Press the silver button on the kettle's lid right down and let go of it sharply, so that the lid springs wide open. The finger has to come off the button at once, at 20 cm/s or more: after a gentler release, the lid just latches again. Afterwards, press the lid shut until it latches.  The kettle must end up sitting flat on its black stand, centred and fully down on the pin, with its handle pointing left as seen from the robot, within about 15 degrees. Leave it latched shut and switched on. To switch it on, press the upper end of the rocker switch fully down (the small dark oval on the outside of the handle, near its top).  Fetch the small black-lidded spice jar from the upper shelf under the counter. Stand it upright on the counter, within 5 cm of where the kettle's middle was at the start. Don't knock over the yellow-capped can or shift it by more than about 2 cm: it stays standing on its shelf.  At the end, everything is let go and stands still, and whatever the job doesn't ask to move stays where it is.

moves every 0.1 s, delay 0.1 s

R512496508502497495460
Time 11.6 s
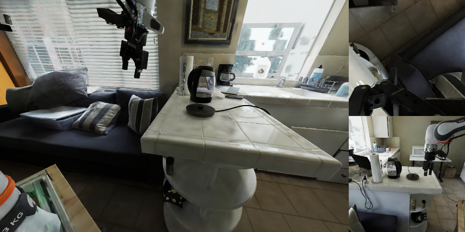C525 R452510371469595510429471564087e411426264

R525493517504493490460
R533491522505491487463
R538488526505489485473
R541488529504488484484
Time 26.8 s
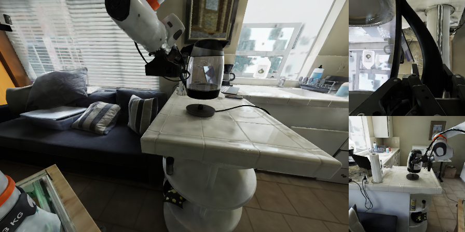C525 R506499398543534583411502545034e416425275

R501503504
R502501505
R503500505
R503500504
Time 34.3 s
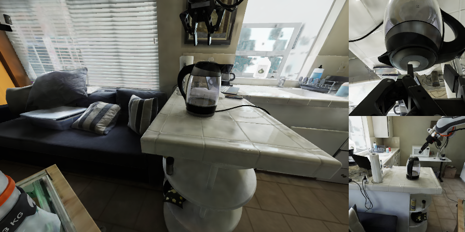C525 R525479372526582551411500545046e410425271

R505498502
R502499501
hold
R498500499
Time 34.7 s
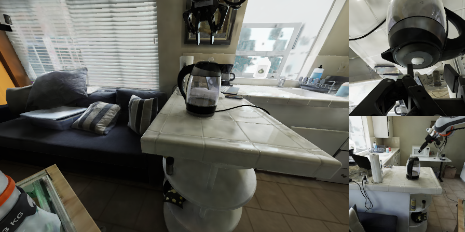C525 R527478373526582551411500545046e412425272

R498500499
R498500499
R498500499
R498500498
R498500498
R498500498
R498500498
R504507510500501499460
R511513522500501499460
R512514523500501499460
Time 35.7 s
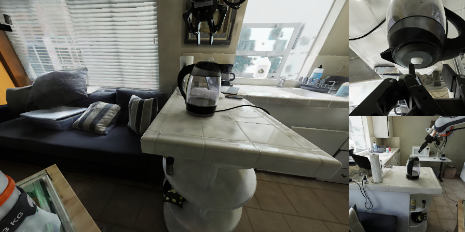C525 R526479374526583550411500545032e413425273

R518517530501501499469
R522516532501501499479
R524515532501500499489
R520510526
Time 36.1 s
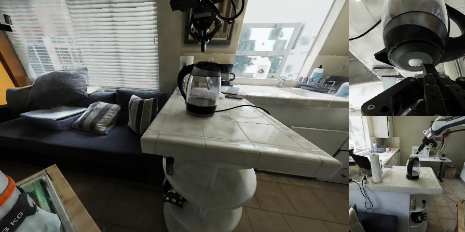C525 R529484380526583550411500546000e417425276

R518511522
R515511518
R512511517
R510510515
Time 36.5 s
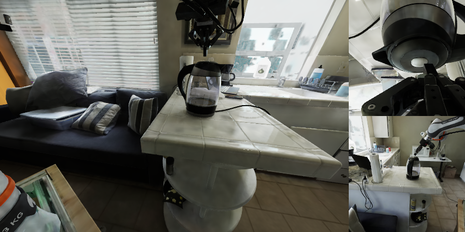C525 R531488384525583550411500546000e421426279

R509509513
R508509511
R507509510
R506510509
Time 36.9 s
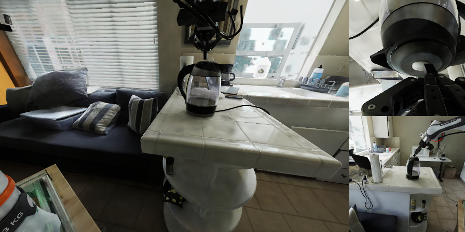C525 R532490385525583550411500546000e423426280

R505511509
R504509508
R504507507
R503507507
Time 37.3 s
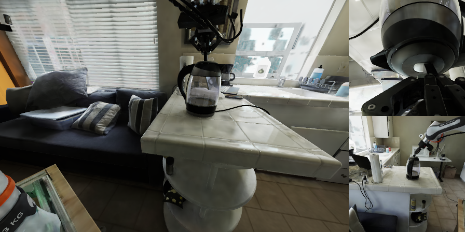C525 R533491385526583550411500546000e424426281

R503507506
R503507506
R503507506
R502507506
R501506504
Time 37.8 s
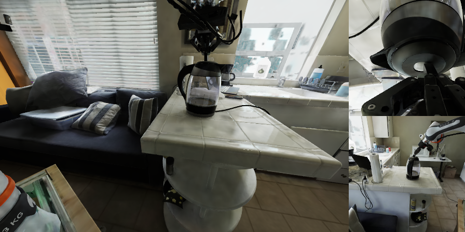C525 R534492386527582550411501546000e424426281

R501504502
R500503500
R500503499
R500503499
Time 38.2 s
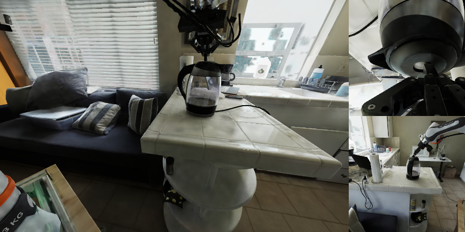C525 R534492387527582551411501546000e424426281

R500503499
R500503499
R500502499
R500502499
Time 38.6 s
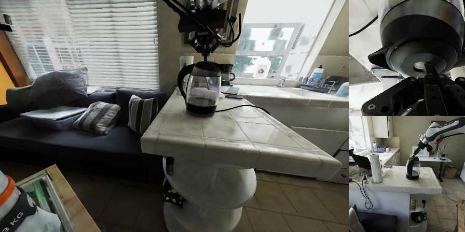C525 R534492387527582551411501546000e424426281

R500502499
R500502499
R500502499
R487497506
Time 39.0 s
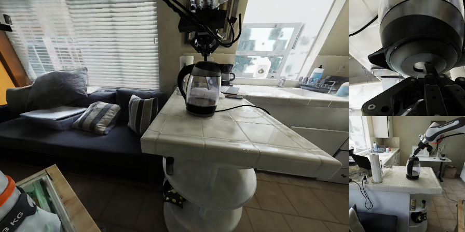C525 R534492387527582551411501546000e424426281

R475492512
R463487518
R461485517
R462462513
R467438508499503499500
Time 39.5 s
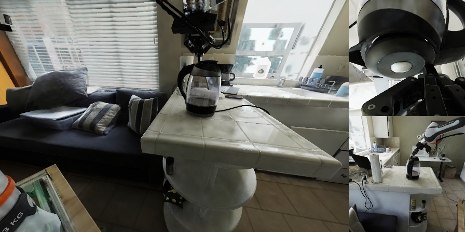C525 R525492394524582552410499544000e422426281

R477440501499503499500
R485451497500503499500
R492469495499503499500
R496481495499503499500
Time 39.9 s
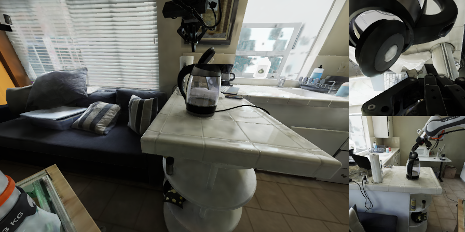C525 R520481395524582552410499544000e419426279

R498485496498503499500
R498485496498503499500
R498485497
R497487498
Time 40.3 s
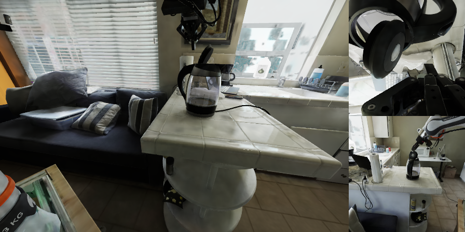C525 R520479395526582551411500545000e418426279

R498492498
R500497498
R501501499
R501502499
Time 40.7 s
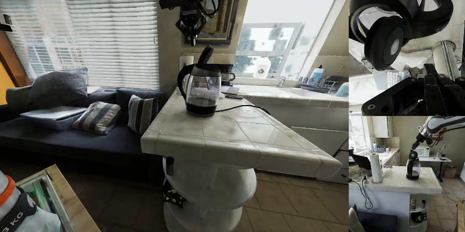C525 R519476394527582550411500546000e417426278

R501502500
R500502501
R500502501
R500502501
R501502501
R501502501
R501502501
hold
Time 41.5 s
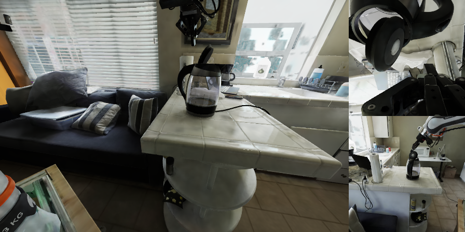C525 R519477394526582550411500546000e417426278

hold
R513504494
R526508488
R534510484
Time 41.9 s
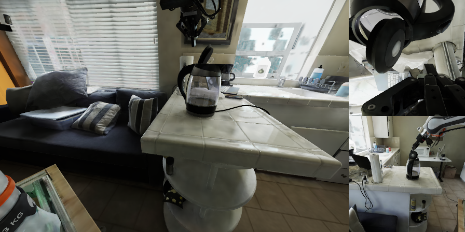C525 R521478393526583549412500547000e418426279

R540515483
R541518485
R530512493503498500500
R528515496504498500500
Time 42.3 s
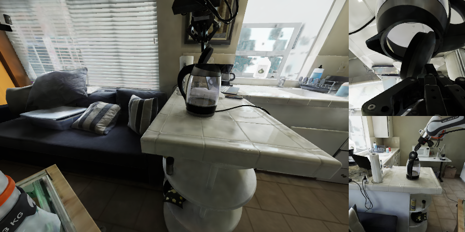C525 R532484385527584547412502547000e422426280

R526520497504498500500
R524522498504499500500
R522523498503499499500
R516520499503499499500
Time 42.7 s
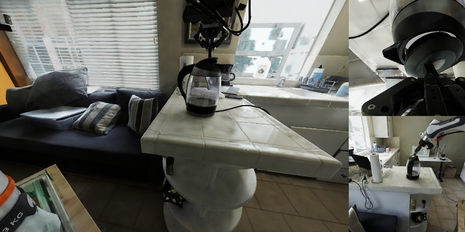C525 R538490383526584548412501547000e426427281

R511517500503499499500
R506510501503499499500
R502506501503499500500
R501506501
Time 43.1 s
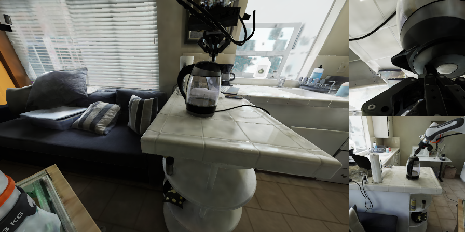C525 R541493383527583549412501547000e428427282

R501506501
R493493505497499503500
R484479509492499505500
R471479515489499507500
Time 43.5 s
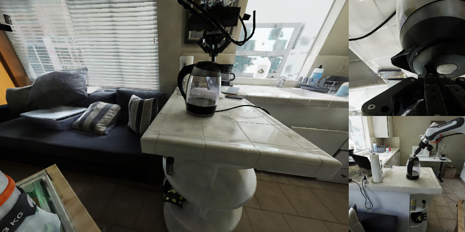C525 R540492383525585547411501546000e428427283

R461481522488500507500
R457488525488501507500
R457494524488501506500
R459496522488502506500
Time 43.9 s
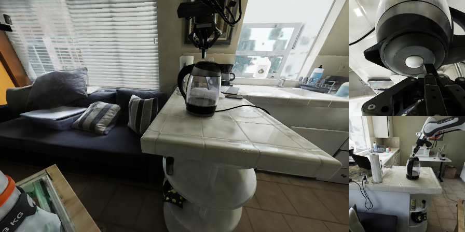C525 R527489389519591537411500545000e427427284

R463496521489502506500
R463498521488502506500
R465499521487502506500
R467499520488502505500
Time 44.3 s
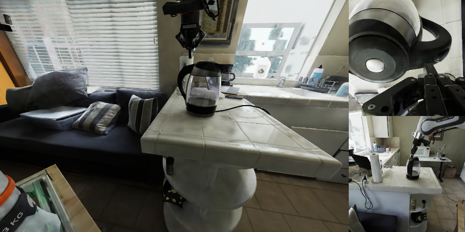C525 R514490394512596526411500545000e427428286

R480498516491502503500
R493504510495502502500
R503510504497502501500
R507513500
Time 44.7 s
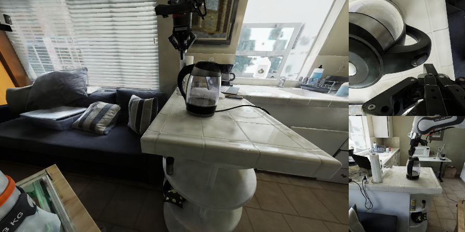C525 R508492398509598519411499545000e430429289

R507512499
R507510499
R507507499
R507506498
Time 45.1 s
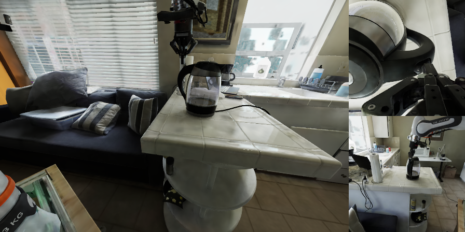C525 R509497397507598518411498545000e431429291

R507506498
R507506498
R507507497
R507505497
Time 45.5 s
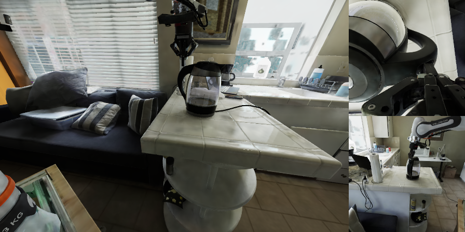C525 R510498397508598518411498546000e431429291

R506505497
R506505497
R506505497
R506505497
R506505497
R506505497
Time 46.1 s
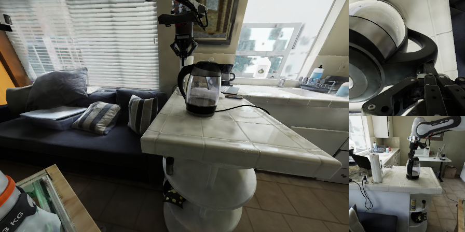C525 R510498398508598519411499546000e431429291

R505505496
R504505496
R503505496
R502505496
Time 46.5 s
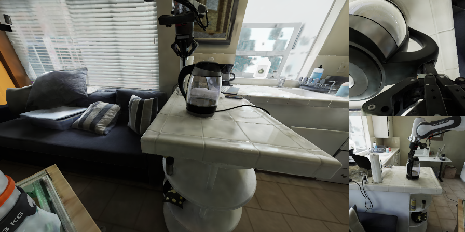C525 R511498398509598519411499546000e431429290

R502505496
R502505496
R502505496
R502505496
R502505496
R502505496
R495490499505500496540
R488475502511500493540
R474462501517500491540
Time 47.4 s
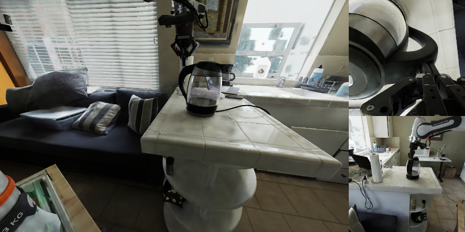C525 R512497399513597523411501546014e428428288

R459450498521500490540
R444442496524499490539
R435440492525499489529
R447455490518499493519
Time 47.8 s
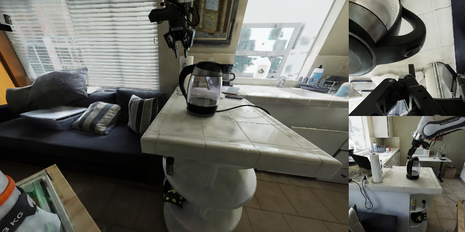C525 R503485401524587542412502547052e417426279

R463472489511499496510
R478485493506499499500
R487491499504499501500
R490492504503498502500
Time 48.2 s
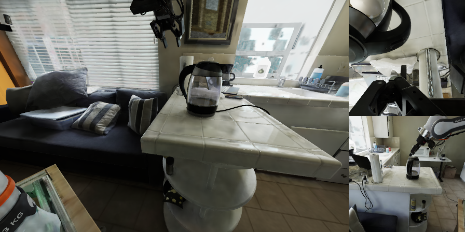C525 R496480397529583548412503548062e407426271

R491491506503498502500
R492490505502498502500
R493490504
R495492503
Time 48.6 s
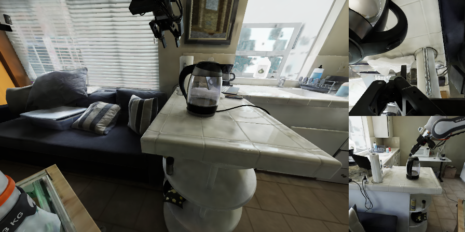C525 R495479398527582551412501547062e406426270

R497495502
R498499500
hold
hold
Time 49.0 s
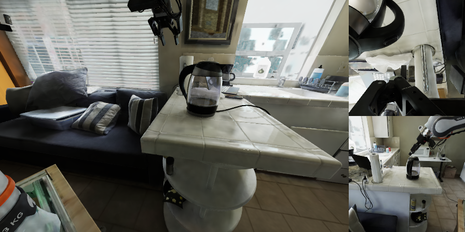C525 R494477398527582551411500546062e406426270

hold
hold
hold
hold
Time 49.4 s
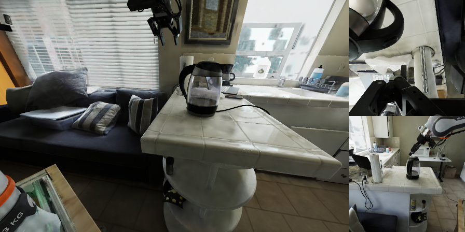C525 R494478398526582551411500546062e406426271

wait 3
R500505502499499500500e502500502
R494516505496496500500e507499505
R485534510490492500500e515499510
R473555516484486500500e523498516
R462575519478481499500e530499524
R454592518472476497500e535501534
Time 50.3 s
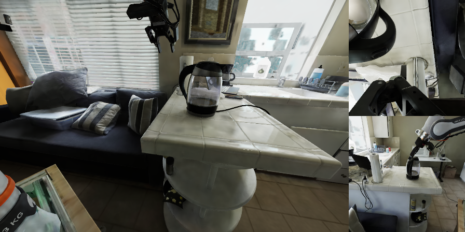C525 R486490401519589542406504535062e410426274

R448606514468471495500e536504544
R443616508464467492500e532508555
R441621500460463489500e525513565
R441622491458460485500e515519572
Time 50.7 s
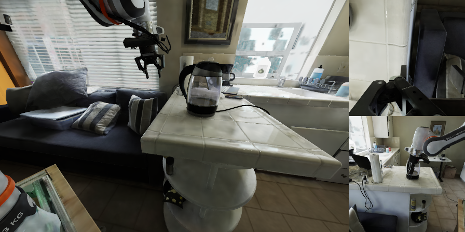C525 R467524403514598513401514500062e418427287

R445617483457458482500e502525577
R452608478457456478500e487530579
R463596475458454474500e472536577
R474582477461454470500e459540571
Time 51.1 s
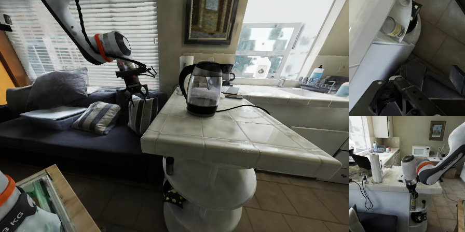C525 R448559395533592478416518450062e418435308

R484567482464454468500e449543562
R491552489467455467500e442545552
R496537498471457467500e438545541
R498525507476460468500e439543530
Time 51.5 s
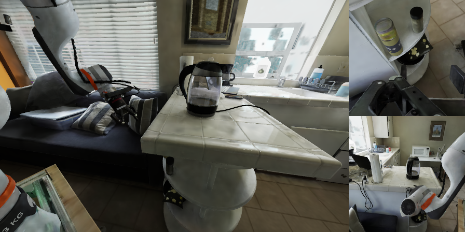C525 R442579386570566471453512412062e404446324

R498514513481464470500e442540520
R497507517485469474500e449534512
R497502518489475479500e459527506
R498498517494482485500e472519502
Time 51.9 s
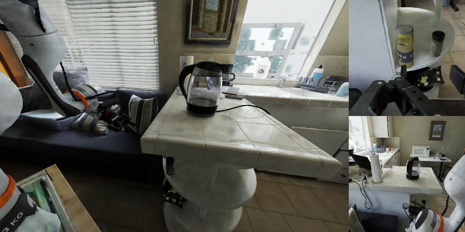C525 R440584387591540487485501401062e390457331

R500496514497488491500e484510500
R502495512499493495500
R503495510500495498500
R502495509501496499500
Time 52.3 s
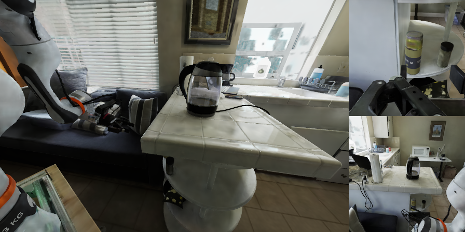C525 R440584389594533492492498400062e385460331

R501497507501496499500
R499498505501497499500
R498500502
R498501501
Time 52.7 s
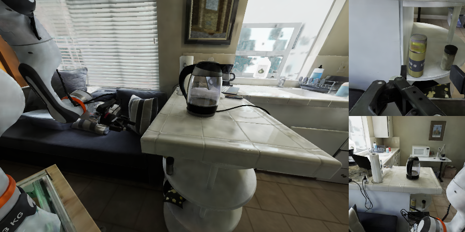C525 R441583391595532494494499400062e385460331

hold
R501502499
R501502498
R501502498
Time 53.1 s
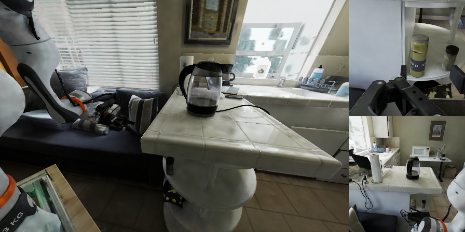C525 R440583391595532495495499400062e384460331

R501502498
R500502499
hold
hold
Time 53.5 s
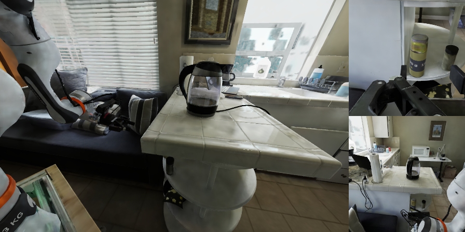C525 R440583391595532495495499400062e384460331

hold
hold
hold
R510508492500499498500
R519517484500499495500
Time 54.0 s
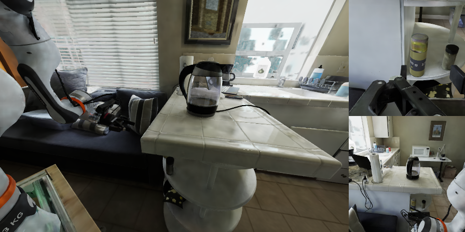C525 R441583391595532495495500400062e384461332

R526524478500498493500
R530528475500498492500
R530530475500498491500
R529528477500498491500
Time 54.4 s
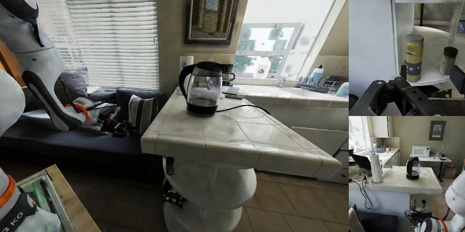C525 R449591383597525497497500400062e383466334

R529527477500498490500
R530525477500498490500
R529524478500498490500
R530523477500497492500
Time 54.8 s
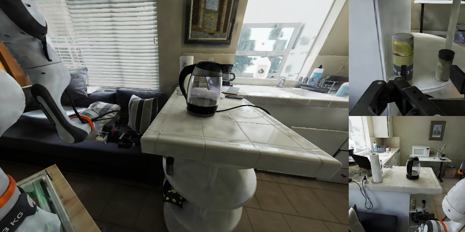C525 R458599375599516498498500400062e381475338

R531522477500497493500
R529518479500497495500
R530516478500497495500
R529515478500498496500
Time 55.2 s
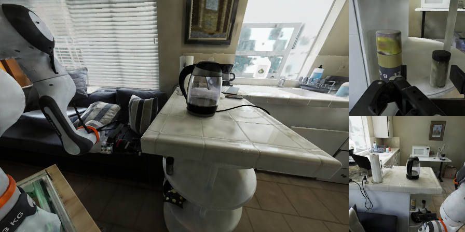C525 R468605368599510501501499400062e380484341

R528513478500498496500
R520510484500499497500
R517509487501499498500
R515508490501499498500
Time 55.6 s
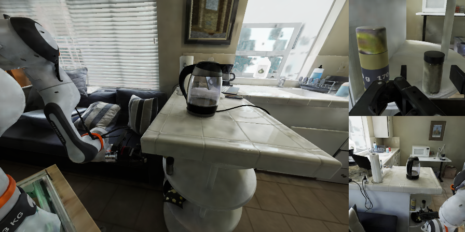C525 R475608361600506503503499400062e379489343

R514507490
R514506490
R512505491500499499500
R510504493
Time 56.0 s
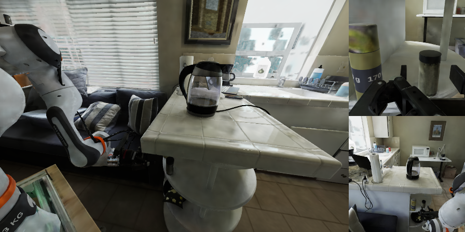C525 R478610359600505504504500400062e379493343

R509504494
R509504494500500499500
R509504494
R508504495
